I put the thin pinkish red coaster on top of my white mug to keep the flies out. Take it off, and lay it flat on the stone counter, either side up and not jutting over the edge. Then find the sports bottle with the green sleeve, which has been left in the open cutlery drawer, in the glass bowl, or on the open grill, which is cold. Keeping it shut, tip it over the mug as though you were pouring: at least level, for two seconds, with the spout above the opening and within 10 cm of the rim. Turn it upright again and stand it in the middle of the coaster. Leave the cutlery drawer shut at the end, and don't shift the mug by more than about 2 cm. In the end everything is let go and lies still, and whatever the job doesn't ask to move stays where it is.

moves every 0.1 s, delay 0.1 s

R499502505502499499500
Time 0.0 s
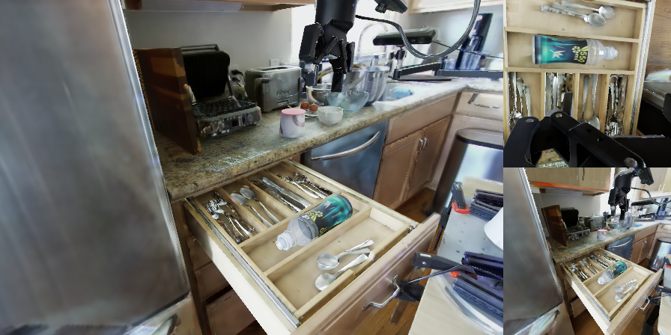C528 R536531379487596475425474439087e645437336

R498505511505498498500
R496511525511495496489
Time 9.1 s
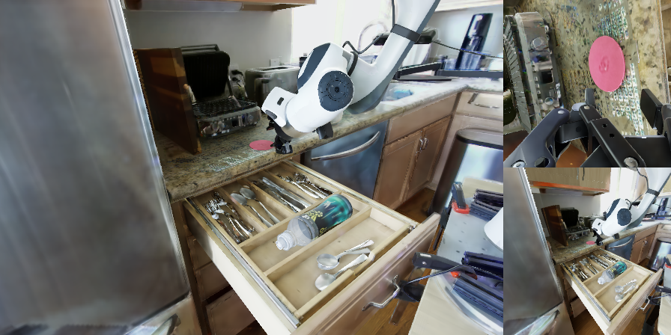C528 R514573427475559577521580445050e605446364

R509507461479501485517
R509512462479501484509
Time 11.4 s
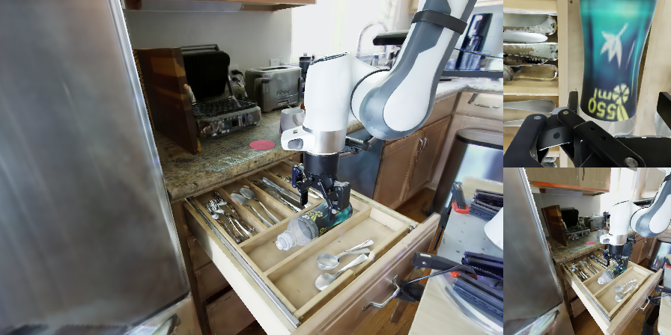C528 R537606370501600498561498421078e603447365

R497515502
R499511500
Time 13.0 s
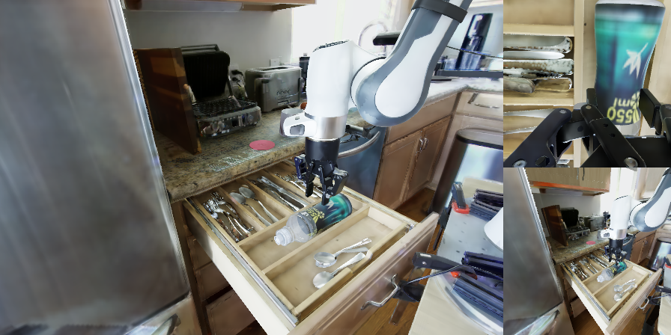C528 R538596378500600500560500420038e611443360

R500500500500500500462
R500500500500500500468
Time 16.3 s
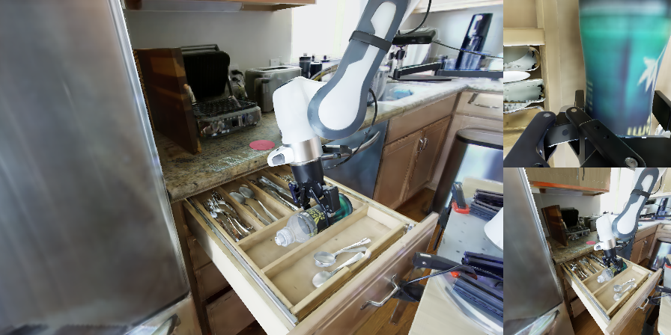C528 R540611374523595479554470422064e597456377

R499500502500500500460
R500500500500500499460
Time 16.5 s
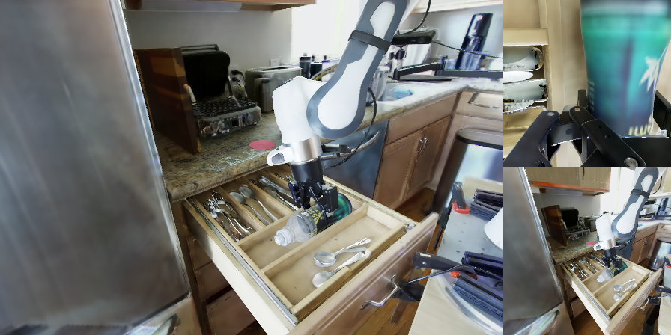C528 R540611374523595479554470421062e597456377

R500500500500500499460
R500500500500500500460
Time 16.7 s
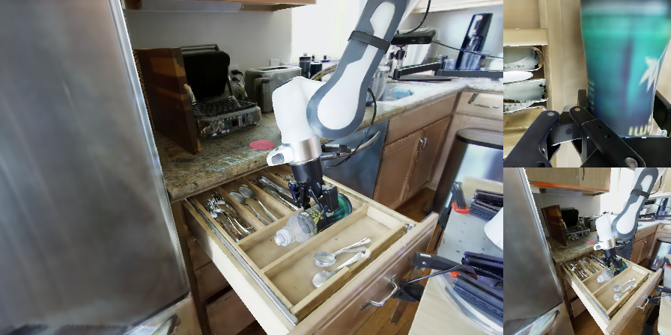C528 R540611374524595479554469421063e597456377

R500494500
R500487500
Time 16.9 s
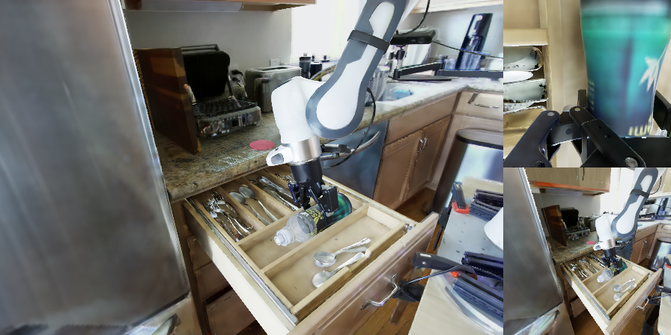C528 R540610374524595479554470421062e598455377

R500471501
R502460500
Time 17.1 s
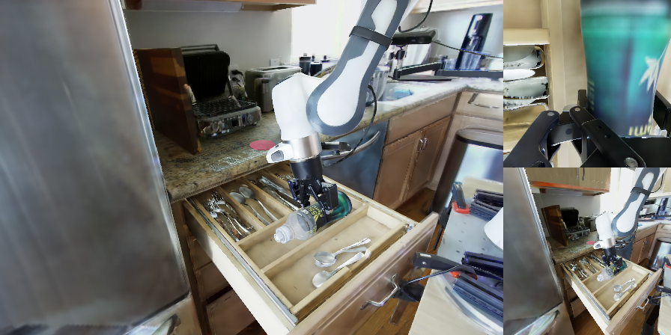C528 R540606375523595480554470421062e600453374

R502464500
R503476498
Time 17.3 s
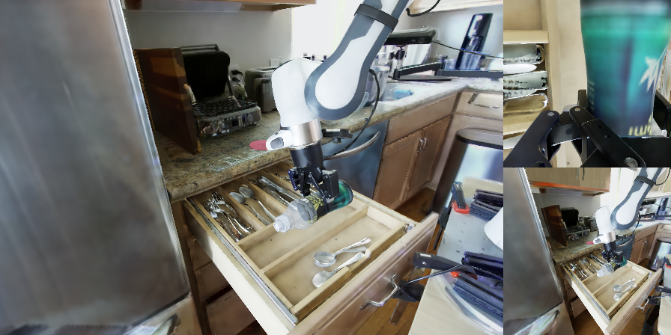C528 R540597375523595480554470421062e604449370

R502493498
R501498499
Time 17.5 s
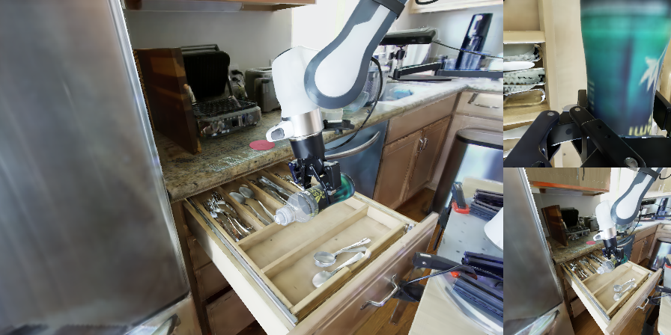C528 R540595375523595480554470421062e605447369

hold
hold
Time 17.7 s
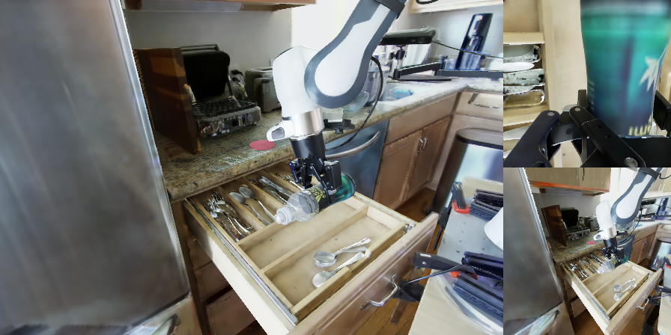C528 R540595375523595480554470421062e605447369

hold
R502496504501502500490
R504493509503504500490
R509486521508509502490
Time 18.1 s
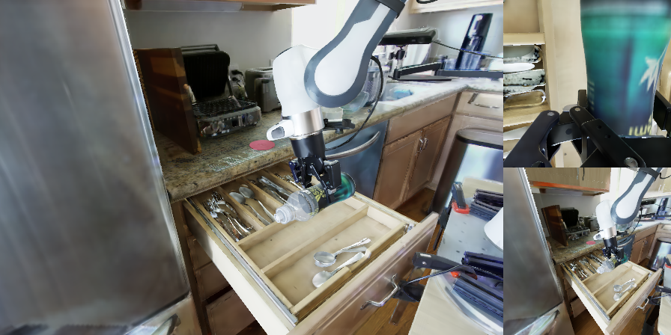C528 R540594377523595481552471419062e607446367

R513481528511513503490
R518474540515518505490
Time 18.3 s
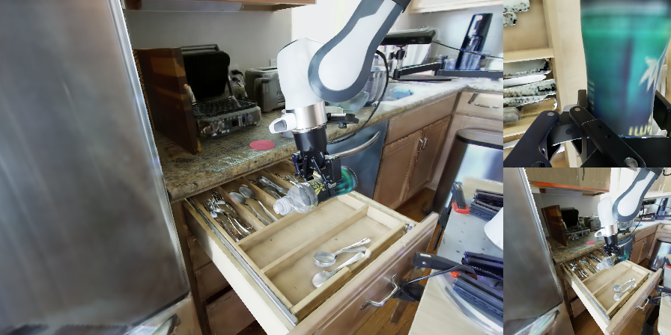C528 R543590383519597486544479413062e611444363

R520471547516521505490
R519469552517521507490
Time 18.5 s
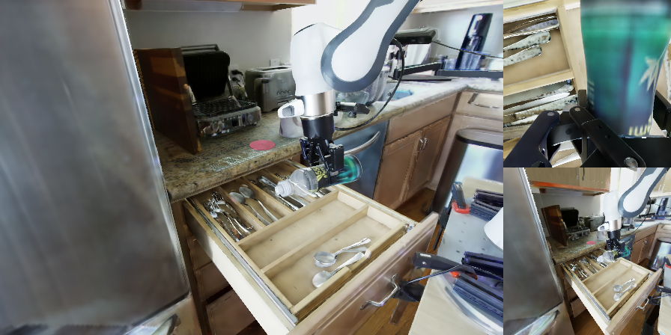C528 R546584393514599495529491405062e617441357

R518470552518521507490
R516471552519521508490
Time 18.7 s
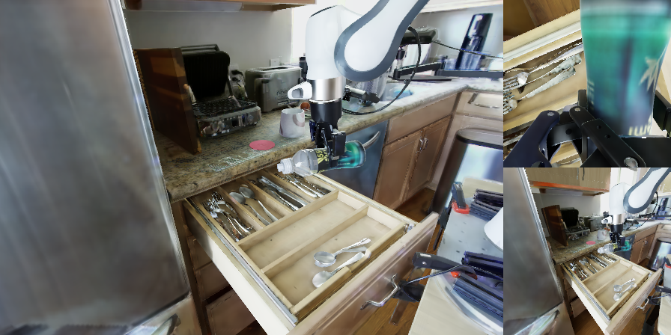C528 R549579401510599503518501402062e621439352

R516472553519521509490
R514473555518520510490
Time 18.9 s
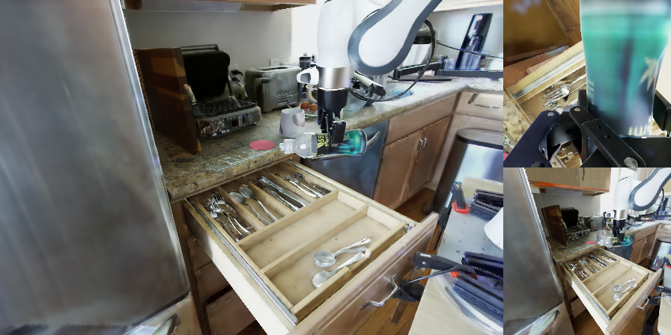C528 R552573413505599516501516401062e625438347

R514473555518520510490
R512473555518519509490
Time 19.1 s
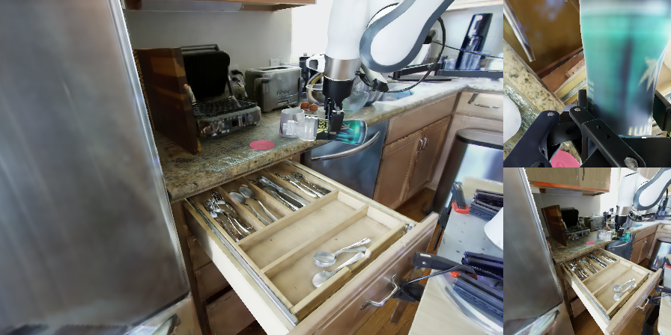C528 R556565427501595531480530407062e627437344

R512474555519518508490
R511476555516516502490
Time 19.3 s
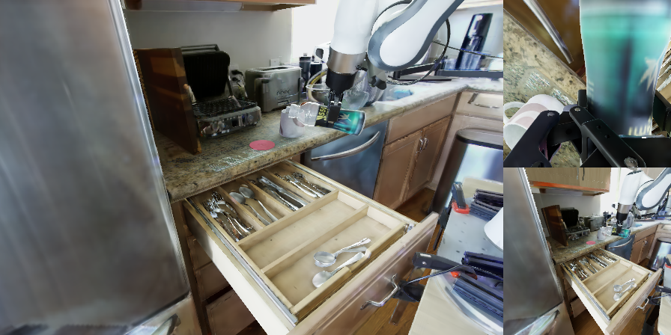C528 R559560439500590543466541415062e627437343

R511478555512515497490
R507482549505512490490
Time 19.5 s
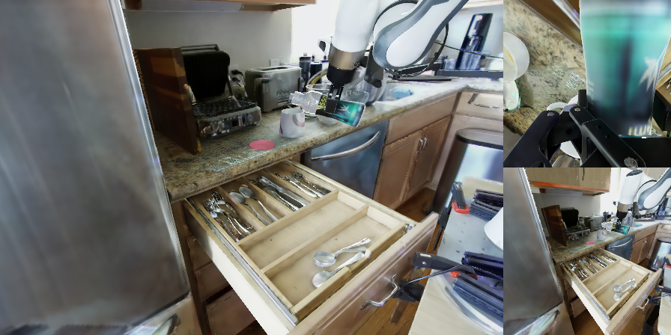C528 R562555450507586551457549424062e625438347

R507487543501509484490
R506493531496506480490
